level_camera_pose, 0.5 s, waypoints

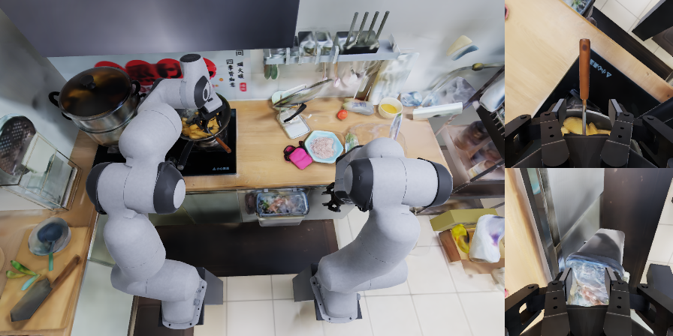R 324 1170 448, -38 90 23, 1 26 -97, 39. L -185 909 680, 8 99 -10, -78 0 -63, 51. Camera 1531, -2 88 47, 100 2 0
R581792362462590523501526403039 L454727420508599490422500437051

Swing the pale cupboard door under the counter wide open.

R583805367466572560501565424039 L455727420510599487421500438051
